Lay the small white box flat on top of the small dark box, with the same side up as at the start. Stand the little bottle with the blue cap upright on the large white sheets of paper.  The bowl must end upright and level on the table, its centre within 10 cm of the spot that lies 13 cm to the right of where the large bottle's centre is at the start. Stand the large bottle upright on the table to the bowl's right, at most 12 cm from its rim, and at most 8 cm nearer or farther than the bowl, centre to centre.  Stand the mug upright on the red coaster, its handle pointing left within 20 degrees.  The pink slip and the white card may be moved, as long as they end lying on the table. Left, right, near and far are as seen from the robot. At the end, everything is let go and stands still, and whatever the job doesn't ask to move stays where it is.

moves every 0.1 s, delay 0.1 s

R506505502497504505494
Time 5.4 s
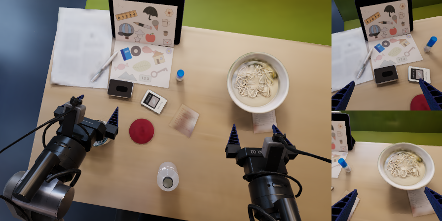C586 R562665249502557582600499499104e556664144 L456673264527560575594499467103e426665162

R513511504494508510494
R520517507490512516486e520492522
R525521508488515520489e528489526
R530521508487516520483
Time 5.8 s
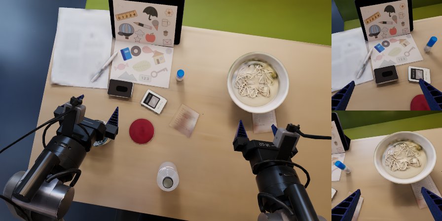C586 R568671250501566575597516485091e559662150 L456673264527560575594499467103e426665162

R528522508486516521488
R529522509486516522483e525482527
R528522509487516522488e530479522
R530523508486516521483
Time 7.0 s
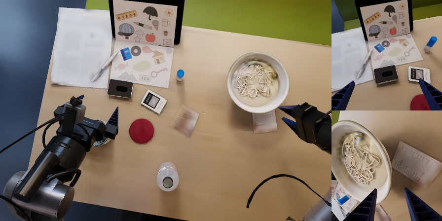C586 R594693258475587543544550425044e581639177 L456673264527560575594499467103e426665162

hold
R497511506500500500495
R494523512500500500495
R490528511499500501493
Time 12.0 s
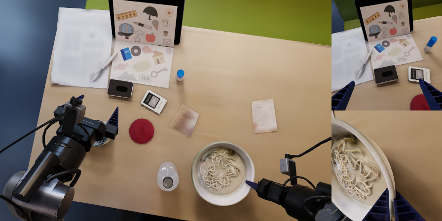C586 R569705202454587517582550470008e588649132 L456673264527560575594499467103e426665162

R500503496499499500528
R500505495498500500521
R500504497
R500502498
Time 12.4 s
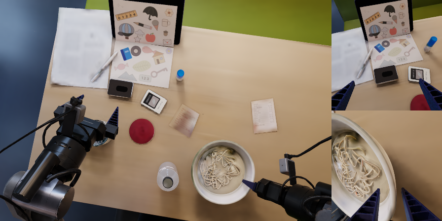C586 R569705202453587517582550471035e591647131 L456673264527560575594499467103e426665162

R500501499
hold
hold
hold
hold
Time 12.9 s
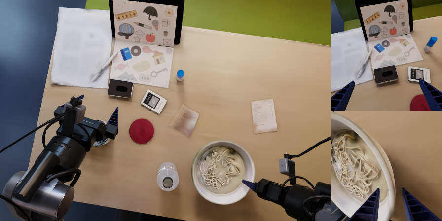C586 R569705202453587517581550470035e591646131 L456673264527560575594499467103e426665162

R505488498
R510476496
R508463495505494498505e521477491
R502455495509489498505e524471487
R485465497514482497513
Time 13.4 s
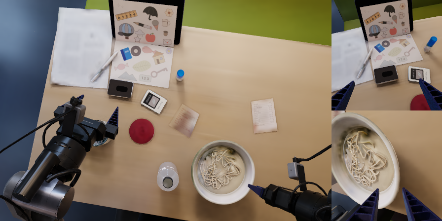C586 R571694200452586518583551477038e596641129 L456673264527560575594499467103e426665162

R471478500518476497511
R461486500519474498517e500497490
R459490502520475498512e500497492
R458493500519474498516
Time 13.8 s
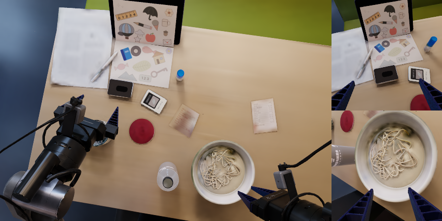C586 R559684200448582523585548519057e598638125 L456673264527560575594499467103e426665162

R458493501519474498511
R458492501519474497516
R458491501519474498511
R458491502520474498516
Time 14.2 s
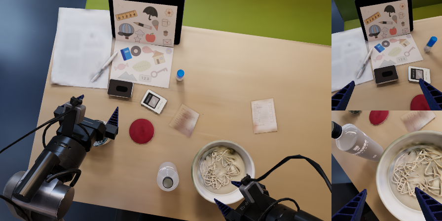C586 R542681200442578524571534562077e596640125 L456673264527560575594499467103e426665162

R458492502520475498512
R460492501518476498515
R463492502517477498510
R472493502513483499509
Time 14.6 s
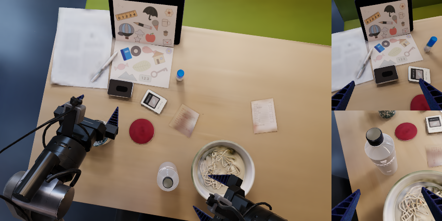C586 R526678200435573523544511589097e594643128 L456673264527560575594499467103e426665162

R479495501509488500505
R490498501505494500500
R496499500
hold
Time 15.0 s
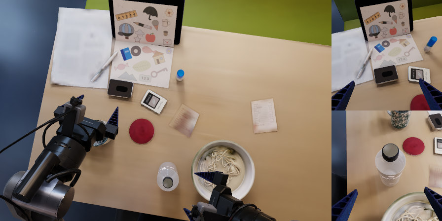C586 R519677200432571521530501595103e593645131 L456673264527560575594499467103e426665162

hold
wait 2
R493507503
R486514506
R480520507
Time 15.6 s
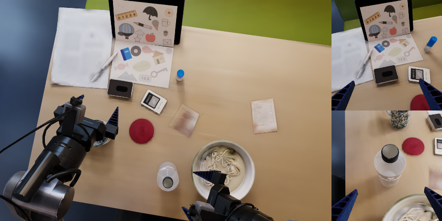C586 R517679201433571521530500595103e591646132 L456673264527560575594499467103e426665162

R478523508
R477524507
R477524507
R481519506
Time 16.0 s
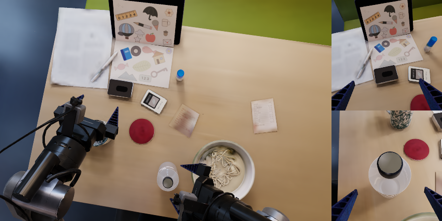C586 R508688205433571522530500595103e585652135 L456673264527560575594499467103e426665162

R486514504
R491510503
R493507502
R496503502500500500460
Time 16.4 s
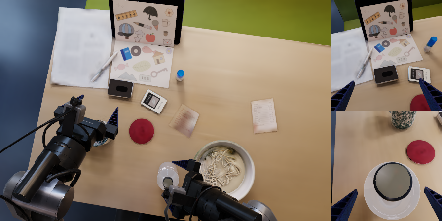C586 R503694206432571521530500595103e581655136 L456673264527560575594499467103e426665162

R499501501500500500460
R500500501500500500460
R500500501500500500460
R500500501500500500460
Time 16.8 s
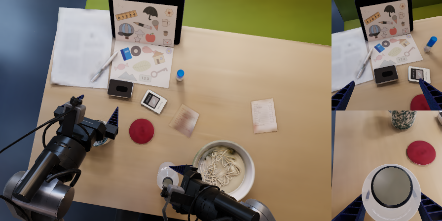C586 R502694206432570521530500595067e580655136 L456673264527560575594499467103e426665162

R500500500500500500460
R501493500500500499460
R501486500
R500480502
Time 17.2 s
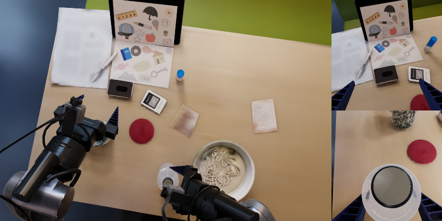C586 R502693206433571521530501595066e580655137 L456673264527560575594499467103e426665162

R500479502
R500486502
R500494501
hold
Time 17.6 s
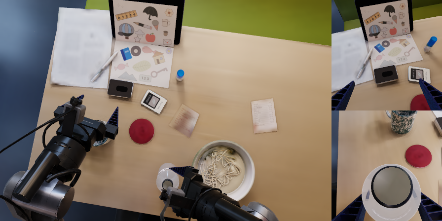C586 R502687206433571521530501595066e581654140 L456673264527560575594499467103e426665162

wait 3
R504499514500503501490
R507500527500505501490
R514499546501508500490
R518498555500510500490
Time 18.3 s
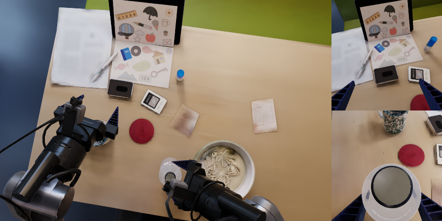C586 R504687214434571524535501594066e581654144 L456673264527560575594499467103e426665162

R525498559500512500490
R528499556501512501490
R537499550501512501490
R543499545500511500490
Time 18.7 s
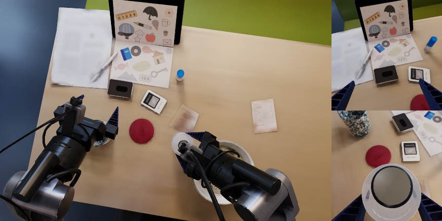C586 R515687236438571534549501587066e580652154 L456673264527560575594499467103e426665162

R552499537500512500490
R555498530500512500490
R560500520500512500490
R561498513501511500490e510495492
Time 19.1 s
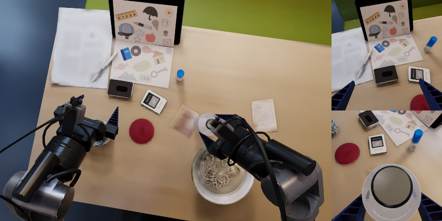C586 R536687250445571544563501578066e584649157 L456673264527560575594499467103e426665162

R563500501500512500490e510497483
R562500493500512500490
R560501482500512500490
R557499475500512500490
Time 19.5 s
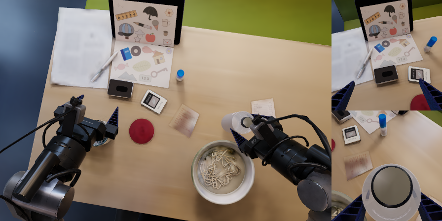C586 R561687250453571552575501566066e589647150 L456673264527560575594499467103e426665162

R551500466500511499490
R547499461501512499490
R539500453501512500490
R535499449500511500490
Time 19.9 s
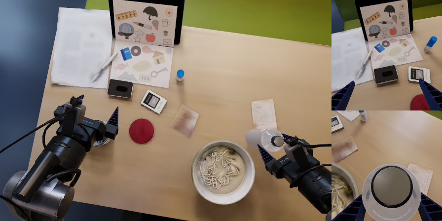C586 R581687235462571560585501553066e592645132 L456673264527560575594499467103e426665162

R529501448500511500490
R526502450500511500490e480500453
R516510468500507500490
R508517485501503499490
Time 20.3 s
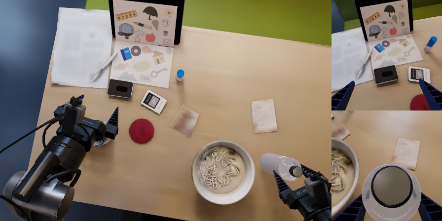C586 R593689216471571564592501540066e587645113 L456673264527560575594499467103e426665162

R502516496
R500513498
R500506501
R500502501
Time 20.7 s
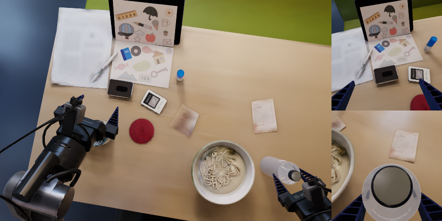C586 R594694213473571565592500538066e584646110 L456673264527560575594499467103e426665162

R501500501500500500538
R500500501500500500538
R500500501500500500532
R500501500500500500512
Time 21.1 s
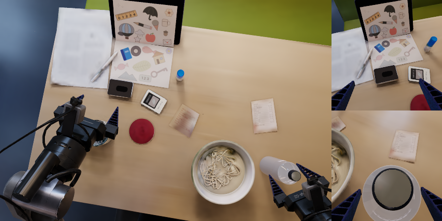C586 R594694214473571565592500538097e584646110 L456673264527560575594499467103e426665162

hold
Re503497498
Re503496498
R500501498
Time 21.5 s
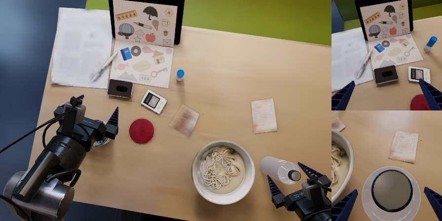C586 R594694214473571566592500538103e584646110 L456673264527560575594499467103e426665162

hold
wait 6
R503492493 L510511501494501503500
R506484486 L520521501489503505500
R511476478 L535532503483506508500e500490545
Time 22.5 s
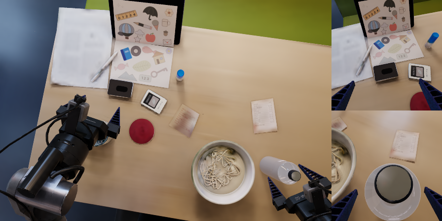C586 R595692212472570565592501538103e585644108 L458676264525565571594500466103e428664166

R512471473 L541543503477506511500e505484557
R513470472 L544546504476507513500
R512472473 L545547504476507512500
R509479480 L542544503477507511500e531468552
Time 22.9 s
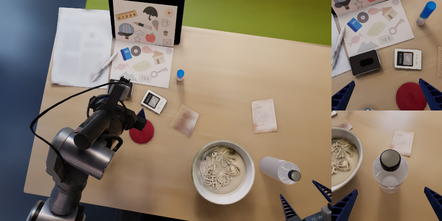C586 R599681201472570565592501538103e586638101 L474693265519588544591501458103e433658187

R507485486 L538540502478506510500e531461550
R504492493 L524529504485504509500
R502498497 L517520501489503506500
L508510499494501503500
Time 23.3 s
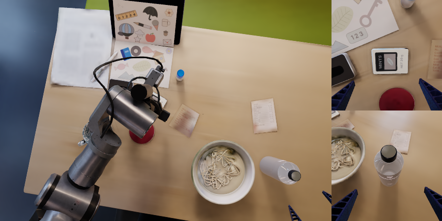C586 R601676197473571565593500538103e586635098 L488707267510598518587500451103e445646203

L503502500e501493506
Le496497503
L498500502
hold
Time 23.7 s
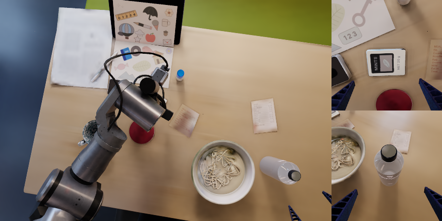C586 R601676196473571565592500538103e586635098 L490709266509599515587499451103e448642206

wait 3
L501513502
L502527503
L503531502
L503529502
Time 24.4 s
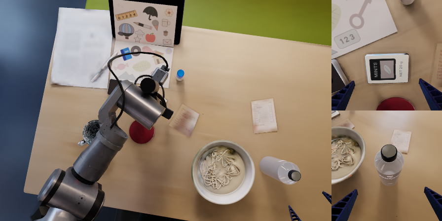C586 R601676196473571565592500538103e586635098 L490716268509598515587499451103e449641207

L502521502e504491506
L501514500e501492506
L497505503501501501460
L499502501500501500460
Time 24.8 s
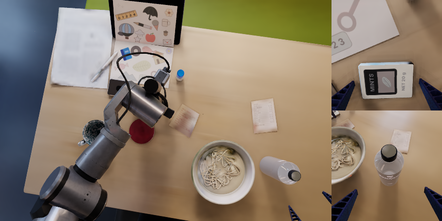C586 R601676196473571565592500538103e586635098 L491724268509598515587499451097e451639208

L500500500500500500460
L500501499500500500460
L500501499500500500460
L500501499500500501460
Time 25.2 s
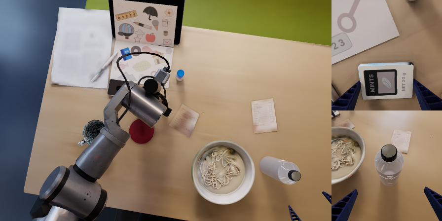C586 R601676196473571565592500538103e586635098 L491724269509598515587499450082e451639208

L499492499
L500483499
L501477502
L501477501e487495507
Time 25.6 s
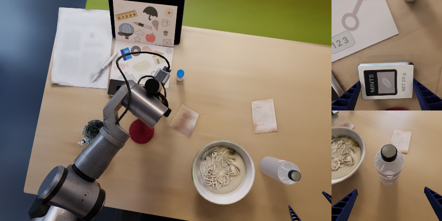C586 R601676196473571565592500538103e586635098 L491720268508599515587500450082e450639209

L501487501e489495506
L499495503
L501498500
hold
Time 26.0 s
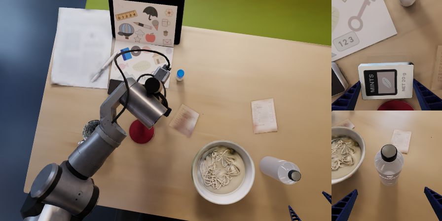C586 R601676196473571565592500538103e586635098 L491715268508599515587500450082e447638210

hold
hold
hold
L487499505500496500490
L475498511500491499490
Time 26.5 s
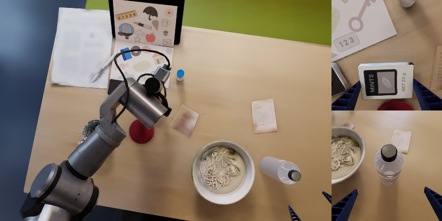C586 R601676196473571565592500538103e586635098 L490715269508598515587500451082e446638210

L458496518500485500490
L449495521500482500490
L446496522500482500490
L448498521500483499490
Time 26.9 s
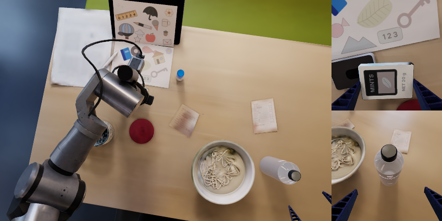C586 R601676196473571565592500538103e586635098 L472713276505598517596500471082e438637211

L468508513500489499490
L484517506500494500490
L496517501
L500510501
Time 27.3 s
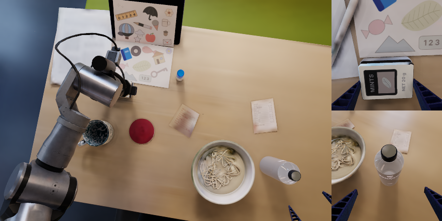C586 R601676196473571565592500538103e586635098 L460717280503598517599500485082e435636212

L502504501
L502501501
L502501501500501500520
L502501500500501500520
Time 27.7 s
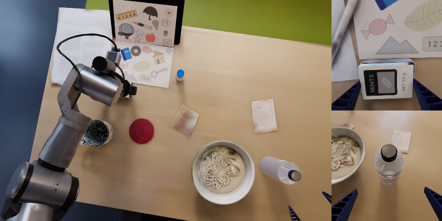C586 R601676196473571565592500538103e586635098 L460719281503598517599500485083e436636213

L501501500500500500517
hold
hold
hold
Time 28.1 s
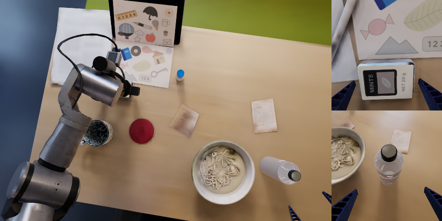C586 R601676196473571565592500538103e586635098 L460720281503599517599500485101e436636213

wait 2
L502488498501501500500
L504477496502501499500
L521476498510506496491
L538479498517510493491
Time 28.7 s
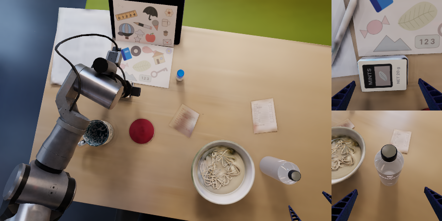C586 R601676196473571565592500538103e586635098 L463713280505598521599499483100e433638210

L551488496520514491484
L555493498522515491488
L558497496523515491483
L558497495522514490488
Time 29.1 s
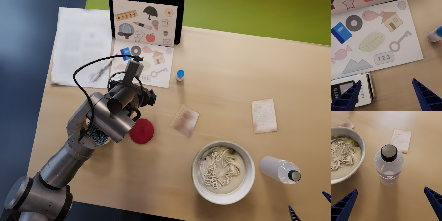C586 R601676196473571565592500538103e586635098 L483708281522585547593496464081e428648201

L550498495519512491486
L543498496517511493491
L530500496512508495492
L521502496508506497500
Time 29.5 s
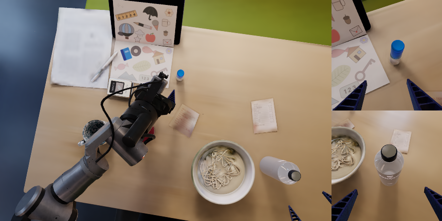C586 R601676196473571565592500538103e586635098 L503706281541566564585499447064e429655192

L508502498503503499500
L502502498
L498502500
L498501500
